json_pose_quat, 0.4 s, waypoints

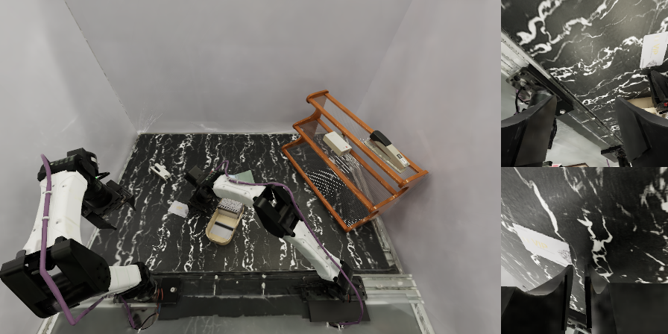R 288 201 18, 16 41 -90, -35 -83 -44, 14. L 188 384 179, 7 11 -99, 85 -52 0, 68. Camera -110 -20 812, 62 -2 -79, -1 -100 1
{"right": {"position": [0.288, 0.201, 0.018], "rotation": [0.223, -0.955, 0.190, -0.038], "gripper": 0.014}, "left": {"position": [0.188, 0.384, 0.179], "rotation": [0.032, -0.870, -0.488, -0.060], "gripper": 0.068}}

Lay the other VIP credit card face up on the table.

{"right": {"position": [0.290, 0.206, 0.024], "rotation": [0.235, -0.952, 0.189, -0.041]}}
